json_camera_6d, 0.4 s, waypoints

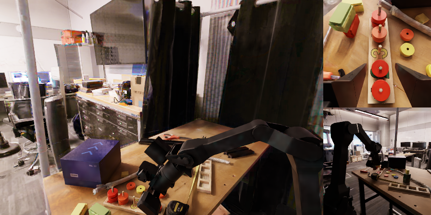R -54 309 534, -56 75 36, 27 -25 93, 53. Camera 480, -1 -97 -25
{"arm": {"position": [-0.054, 0.309, 0.534], "rotation": [-0.783, -0.618, 0.065, 0.273, -0.248, 0.929], "gripper": 0.053}}

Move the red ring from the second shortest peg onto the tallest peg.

{"arm": {"position": [-0.054, 0.324, 0.536], "rotation": [-0.784, -0.618, 0.060, 0.267, -0.248, 0.931], "gripper": 0.053}}
